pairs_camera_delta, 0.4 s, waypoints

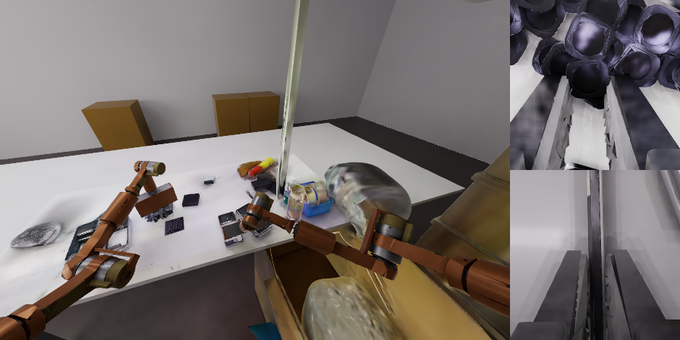R -64 264 727, -19 41 89, 93 -21 29, 4. L -439 219 796, 0 82 57, 73 -39 56, 9. Base. Camera 648, 0 -82 -57

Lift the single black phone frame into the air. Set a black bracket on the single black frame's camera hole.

R: position x=+0 y=+1 z=-1 rotation rx=-0.1 ry=+0.0 rz=+0.1 grip=-4 | L: grip=-6 | base forward=+0 left=+0 turn_left=+0.0
